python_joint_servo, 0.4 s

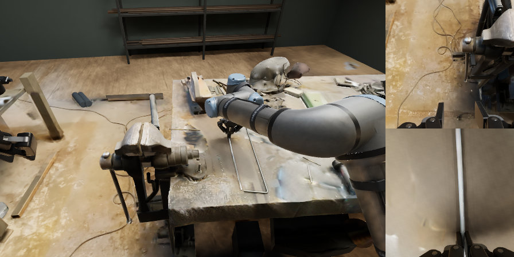R joints -76 -136 -64 -70 90 204, 784 -260 13, 0 0 -100, 18 98 0, 6. L joints -46 -53 -109 -85 71 42, 378 368 387, 49 1 -87, -3 -100 -3, 40. Camera 5 60 712, 77 -13 -62, -17 -99 0
right.servo_j([-1.334, -2.380, -1.117, -1.214, 1.569, 3.555])
right.gripper.move(0.006)
left.servo_j([-0.799, -0.932, -1.910, -1.477, 1.232, 0.731])
left.gripper.move(0.040)

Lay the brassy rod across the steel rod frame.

right.servo_j([-1.341, -2.373, -1.127, -1.210, 1.570, 3.549])
right.gripper.move(0.021)
